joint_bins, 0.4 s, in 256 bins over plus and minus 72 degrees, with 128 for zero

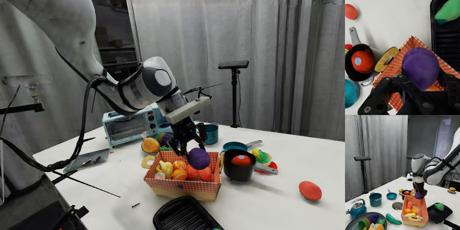R joints -28 16 15 -126 -41 142 -49, 544 -188 158, 3 -37 -93, -92 35 -17, 59. Camera 174 -476 471, 67 67 -31, 66 -73 -15

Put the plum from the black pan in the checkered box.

131 141 124 131 117 135 139 57
